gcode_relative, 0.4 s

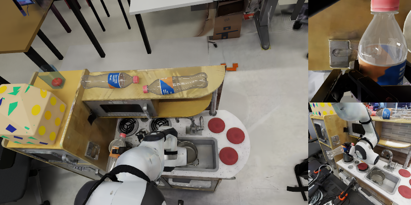R 553 204 190, 2 100 -8, 4 -8 -100, 65. Camera 308 -202 1141, 47 22 -85, 11 -97 -19

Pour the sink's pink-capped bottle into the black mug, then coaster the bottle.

G91 G1 X-17.0 Y25.0 Z-3.1 A1.5 B6.9 C5.9 S24.7
